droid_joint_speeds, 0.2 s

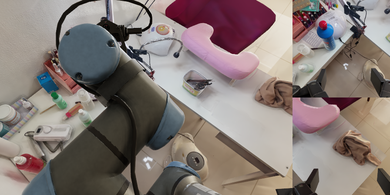R joints -72 -55 -112 -77 82 14, 376 -361 412, 45 0 -89, 2 -100 1, 88. L joints -43 -53 -113 -84 69 42, 373 368 413, 49 -1 -87, 0 -100 1, 71. Camera 53 306 867, 49 -3 -87, -5 -100 0

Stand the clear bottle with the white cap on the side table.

[0.00, 0.00, 0.00, 0.00, 0.00, 0.00, 0.00, 0.16, -0.19, -0.36, 0.42, 0.14, -0.03, 0.20]
